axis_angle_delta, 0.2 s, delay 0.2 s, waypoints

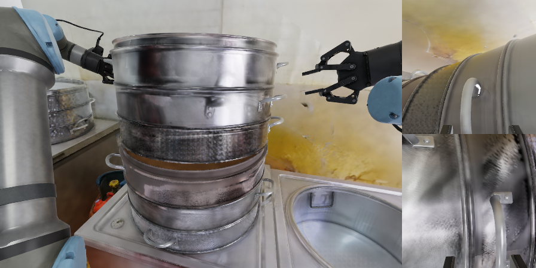R 566 -149 501, 38 86 -35, -21 -29 -94, 43. L 774 527 466, 42 -80 -43, -7 -50 87, 44. Camera 9 -24 581, 88 25 -40, 27 -96 0

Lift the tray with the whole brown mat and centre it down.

right position: 0.0 -0.1 -0.1; rotation: -0.09 -0.99 0.05 0.6; gripper: 4.4
left position: -5.9 1.3 -6.3; rotation: -0.66 0.73 -0.20 10.0
